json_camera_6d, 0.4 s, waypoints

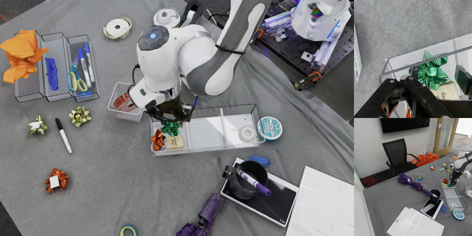R -14 13 916, 10 52 85, 97 14 -20, 56. Camera 863, 0 -45 -89
{"arm": {"position": [-0.014, 0.013, 0.916], "rotation": [0.217, -0.841, 0.496, 0.971, 0.136, -0.196], "gripper": 0.056}}

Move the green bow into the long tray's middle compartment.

{"arm": {"position": [-0.019, 0.026, 0.925], "rotation": [0.224, -0.828, 0.515, 0.971, 0.144, -0.190], "gripper": 0.056}}
